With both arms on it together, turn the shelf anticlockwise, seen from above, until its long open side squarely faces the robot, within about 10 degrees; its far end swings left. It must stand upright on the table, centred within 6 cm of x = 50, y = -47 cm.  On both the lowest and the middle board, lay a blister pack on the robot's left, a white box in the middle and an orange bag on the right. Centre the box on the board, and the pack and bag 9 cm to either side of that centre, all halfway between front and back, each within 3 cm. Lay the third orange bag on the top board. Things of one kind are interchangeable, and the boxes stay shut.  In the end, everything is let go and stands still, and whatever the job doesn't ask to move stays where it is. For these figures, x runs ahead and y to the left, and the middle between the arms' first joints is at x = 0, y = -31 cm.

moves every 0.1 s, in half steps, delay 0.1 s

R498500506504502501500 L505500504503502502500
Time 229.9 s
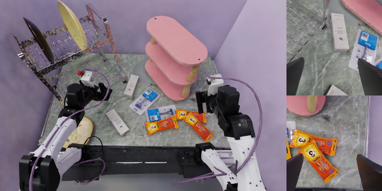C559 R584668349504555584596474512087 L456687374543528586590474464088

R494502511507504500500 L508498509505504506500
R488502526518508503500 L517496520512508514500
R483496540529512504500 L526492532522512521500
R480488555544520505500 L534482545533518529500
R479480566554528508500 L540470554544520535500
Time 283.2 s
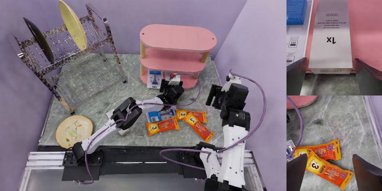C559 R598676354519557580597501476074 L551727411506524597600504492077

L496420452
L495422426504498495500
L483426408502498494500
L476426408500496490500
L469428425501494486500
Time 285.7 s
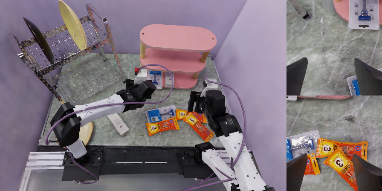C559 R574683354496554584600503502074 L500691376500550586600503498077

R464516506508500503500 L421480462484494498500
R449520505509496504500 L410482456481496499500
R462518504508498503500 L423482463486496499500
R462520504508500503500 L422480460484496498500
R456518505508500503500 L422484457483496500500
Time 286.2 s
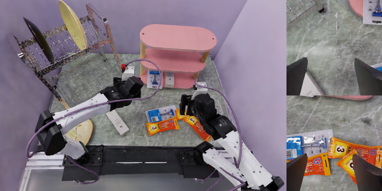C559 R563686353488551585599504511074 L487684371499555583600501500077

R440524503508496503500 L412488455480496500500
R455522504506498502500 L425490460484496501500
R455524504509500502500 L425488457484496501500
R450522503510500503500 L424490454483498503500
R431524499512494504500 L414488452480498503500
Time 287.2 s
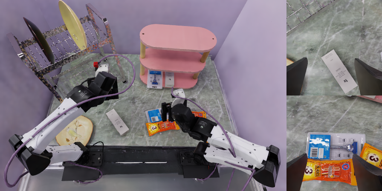C559 R538694350471545584595504531074 L460676360495567574600499507077

R447518498511500506505 L439470455488500499500
R442516497512498507505 L436468453488500499500
R427516491514494508500 L425466450488498499500
R445514494511498506500 L440472456491500498500
R445510494512498507500 L444472451491502498500
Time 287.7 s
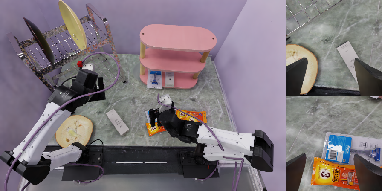C559 R523700347463543582591502540078 L447671354492571570599499512077

R442506492513498509500 L445472450488502499500
R428508487514494508500 L435470447487500501500
R447508491511498506500 L453476456490502500500
R446502492512498507500 L458478452490504500500
R439494492514496508500 L461480452490504500500
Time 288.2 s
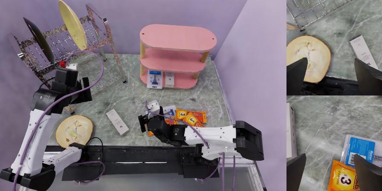C559 R511704343456539581588502548078 L435666348490574567599499516077

R422494485516492509500 L448476449490500500500
R438490489514496508500 L464478458494502501500
R434480491514496511500 L474480461496506499500
R429478492516496512500 L480482463494506498500
R417486488516492512500 L474482464494504498500
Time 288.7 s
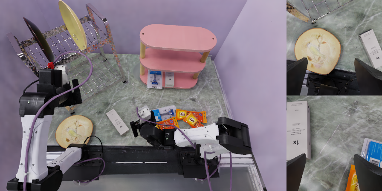C559 R499708339449535579584501554078 L426662342487577563598501519077

R436490490514494508500 L480484470
R446492492513496509500 L492490477496506499500
R451486496513498509500 L501494481497508498500
R451490496513498509500 L502492484498506499500
R456494495510498507500 L499490487
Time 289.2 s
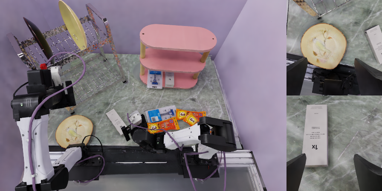C559 R488711335443530577580499560078 L421661338486578561598502520077

R465490497510500507500 L500490490
R474484501507502508500 L503490492
R479486502508502506500 L505492494
R483490503506504505500 L506492495
R483496503508504503500 L506492495
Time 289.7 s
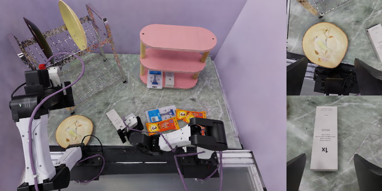C559 R483713334440527575578499562078 L420660337486578560598503519077

R483498503506502502500 L506492495
R483498503506502505500 L505494496
R488494503505504504500 L502496497
R489490504505504504500
R492486504505504504500
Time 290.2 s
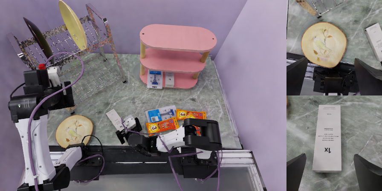C559 R481716333440526575578499563078 L421660337488578561598501518077

R494484505505504504500
R495486504505504504500
R496488505
R496490505
R498494503
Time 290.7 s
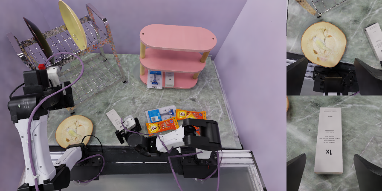C559 R480714333440524576578499562078 L421659336488578561598501518077

hold
hold
hold
hold
R498506499
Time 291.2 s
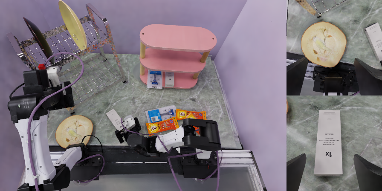C559 R480714334441523577579499561078 L421659336488578561598501518077

R497508498
R495518496
R494524495
R494538495
R495546496
R498538499499498502500
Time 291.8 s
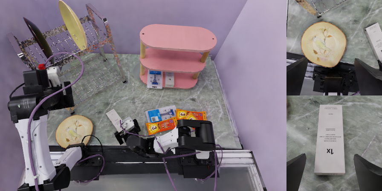C559 R479719333441524577579497562078 L421659336488578561598501518077

R501534498
R503528500
R506532499
R510534500
R513532499
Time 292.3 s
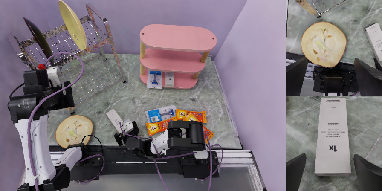C559 R478725333440523577579498562078 L421659336488578561598501518077

R513524499
R514528498
R517532497
R517534497
R518530499
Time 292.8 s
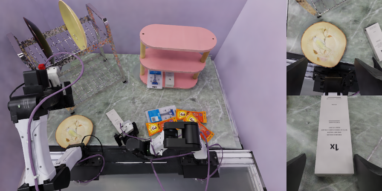C559 R477727333440522577579500562078 L421659336488578561598501518077

R517522497
R517516497
R517516497
R517516497
R517516497
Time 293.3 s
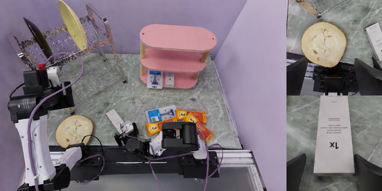C559 R477728333440522577579500562078 L421659336488578561598501518077

R514514498
R508508499
R503504500
hold
hold
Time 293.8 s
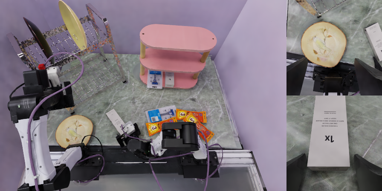C559 R479730333440524577578498562078 L421659336488578561598501518077

hold
hold
hold
R500498503500502500460
R500498503500502500460
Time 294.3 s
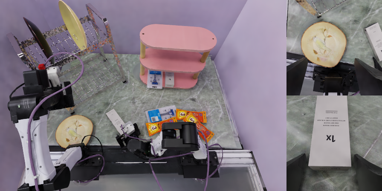C559 R479731333440524576578498563073 L421659336488578561598501518077

R499498502500502500471
R500498503500502500484
R500498500500502500484
R499498502500502500484
R500492500
R500486503
R505466504
R510448507
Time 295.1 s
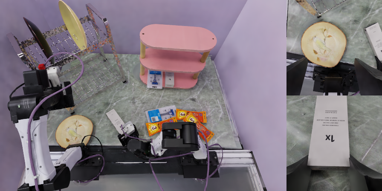C559 R479731332440525576578498563055 L421659336488578561598501518077

R527422515502508504490
R542402524502510507490
R572392538504518508490
R594392552505524506490
R609400558506528505490
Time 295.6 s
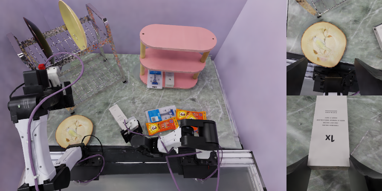C559 R486717335442525578580498560055 L421659336488578561598501518077

R618410559506530502490
R622418557506530499490
R623420556507530498490
R624424554507530498490
R625426553506528495490
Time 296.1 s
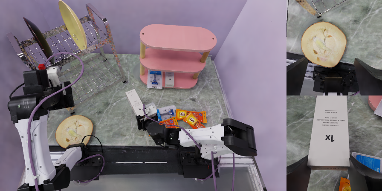C559 R507697346455520587589501546055 L421659336488578561598501518077

R628430549506528492490
R627432546506528492490
R619432541506524492490
R612426537505522494490
R599420534505518496490
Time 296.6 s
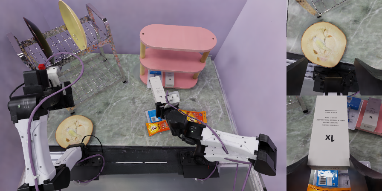C559 R533684355474517595597500526055 L421659336488578561598501518077

R589410531506516499490
R571418525507512500490
R556428519507508500490
R533446512506502499490
R518452509507498500490
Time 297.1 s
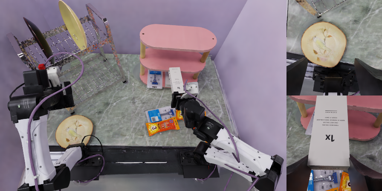C559 R552673361489516598599498511055 L421659336488578561598501518077

R502456507508496503490
R494458505509496504490
R489456504510496507490
R491454506510496507490
R491454506511496508490
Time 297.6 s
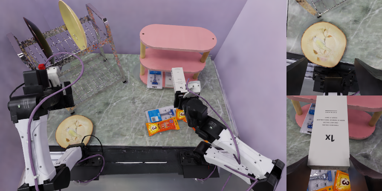C559 R554673361490518598599496511055 L421659336488578561598501518077

R490452507511496508490
R491458506511498508490
R492468507510498507490
R496480505508500506490
R498490503
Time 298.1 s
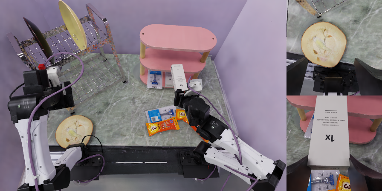C559 R553668361488514598599498512055 L421659336488578561598501518077

hold
hold
hold
R501504498
R501506498
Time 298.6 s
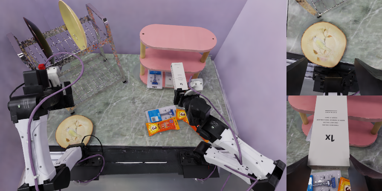C559 R553666362488512599599500512055 L421659336488578561598501518077

R501506498
R503506500
R503506500
R503506500
R503506500
R501506508
R500506517498504499490
R496504539498506499490
R492500558498506499490
R487494578500506500490
R480480587504504505490
R479468566508500509490
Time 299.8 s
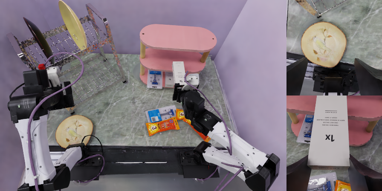C559 R554672371496518598600495505055 L421659336488578561598501518077

R477456568513498509490
R480448575513500509490
R481452566511500508490
R484456573510500507490
R484458573511500506490
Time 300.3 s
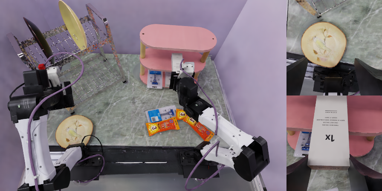C559 R552670385501517598600496500055 L421659336488578561598501518077

R485456564511498506490
R487462572511500506490
R484470575509500504490
R485470564509500504490
R486480567506500505490
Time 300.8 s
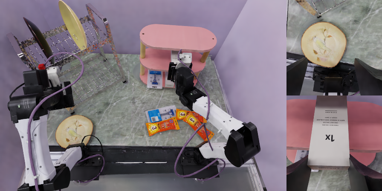C559 R551668398504516599600497496055 L421659336488578561598501518077

R488488563506500505490
R490498564504500505490
R491514560501500506490
R490510537501498506490
R489512524502496507490
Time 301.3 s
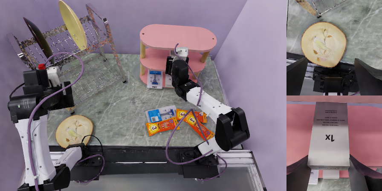C559 R551674409508519598600495493055 L421659336488578561598501518077

R488506516504496508490
R489506514506496509490
R492510511503496510490
R493516510501496508490
R494520505500496507490
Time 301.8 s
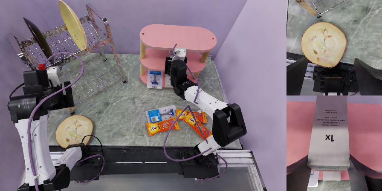C559 R550677412507520598600496493055 L421659336488578561598501518077

R495524504501496506490
R493530502498496506490
R494530501498496506490
R494528501498496506490
R496528499
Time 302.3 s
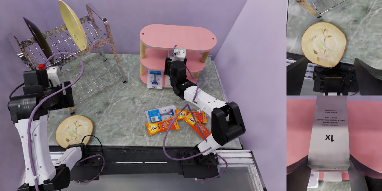C559 R550679412507520598600496494055 L421659336488578561598501518077

R496522499
R496518499
R496514499
R496512499
R496512499
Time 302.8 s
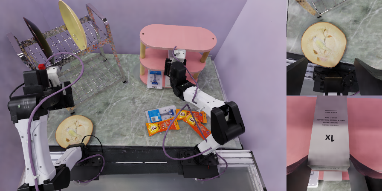C559 R550681412507520598600497494055 L421659336488578561598501518077

R496512499
R497506500
hold
hold
hold
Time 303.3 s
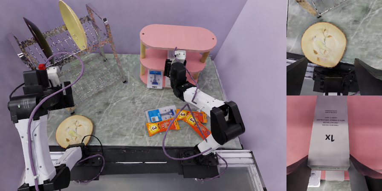C559 R550682412505520598600499495055 L421659336488578561598501518077

hold
hold
R501502498500502497522
R500502500500502497522
R501502498500502497519
R502510497495502496500
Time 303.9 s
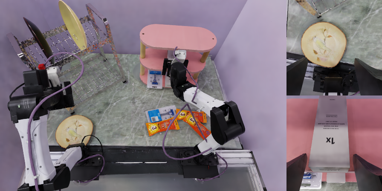C559 R549681413505518598600501495075 L421659336488578561598501518077

R505514496494502495500
R504514495494502495500
R504514495494500495500
R504506495495500496500
R502496497
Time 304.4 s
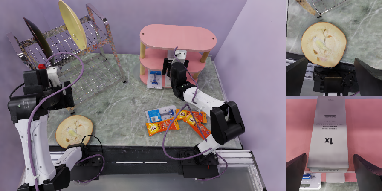C559 R550681413506519598600500494076 L421659336488578561598501518077

R501474496
R499452494
R498436489
R497420483
R496428452506500502500
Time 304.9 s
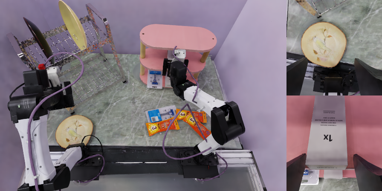C559 R550681412506523597600498494076 L421659336488578561598501518077

R492438427506498502500
R486456408504492501500
R487482396501488498500
R495504419495490496500
R493520435490480493500
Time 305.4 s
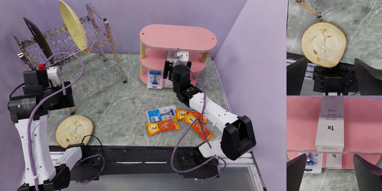C559 R549672399503520598600498497076 L421659336488578561598501518077

R489528444487470488500
R484540441482456484500
R481540441481448481500
R477538443483442483500
R477542443481440481500
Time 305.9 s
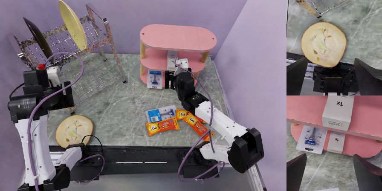C559 R548677389488528595599492515076 L421659336488578561598501518077

R474548441481436481500
R471548439481434481500
R470548436481434481500
R470548433483434483500
R471546431483434483500
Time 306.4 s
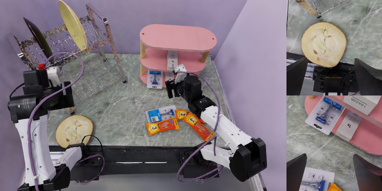C559 R546685380463541584588486545076 L421659336488578561598501518077

R472548430483434483500
R473548428485432484500
R475548427483432485500
R477550423485432487505
R478550422484432488505
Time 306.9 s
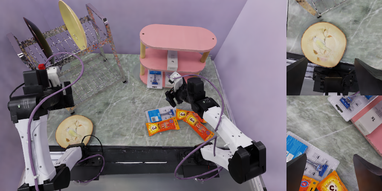C559 R544693371444553563567484573076 L421659336488578561598501518077

R477552421483432490500
R478556419482432491500
R480554419482432491500
R480550419482432494500
R482544417484432495500
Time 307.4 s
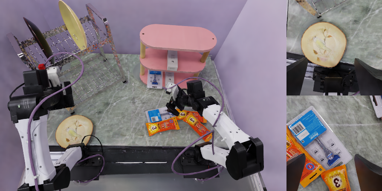C559 R542703360433565536537487592080 L421659336488578561598501518077

R482540420484432498500
R484532424486434499500
R483522433488442503500
R483510443491450506500
R482494460493464510500
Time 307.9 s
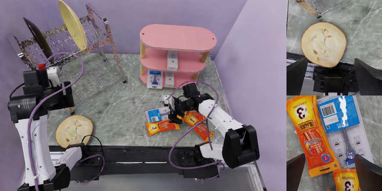C559 R542714349431572505504497600080 L421659336488578561598501518077

R482492467494468511500
R481490469494472511500
R481492469493474510500
R482492467492476511500
R481492469490476510500
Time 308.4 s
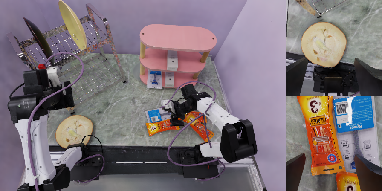C559 R542717345433574494489499599080 L421659336488578561598501518077

R478492469490476510500
R478490469490478510500
R477486473492482511500
R479482477493488512500
R480480480493490512500
